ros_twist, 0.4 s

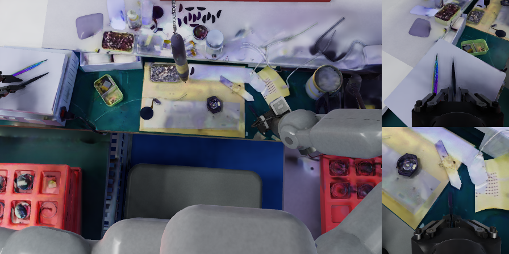R 404 -185 11, 27 21 -94, 61 -79 0, 6. L 430 516 149, 29 -50 -82, -87 -50 0, 22. Camera 113 11 1328, 19 1 -98, 6 -100 0

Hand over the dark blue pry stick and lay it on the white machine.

right_twist: {linear: {x: -0.017, y: 0.061, z: 0.140}, angular: {x: 0.00, y: 0.01, z: 0.22}}
right_gripper: {position: 0.004}
left_twist: {linear: {x: -0.026, y: -0.130, z: 0.081}, angular: {x: 0.00, y: 0.00, z: -0.15}}
left_gripper: {position: 0.022}
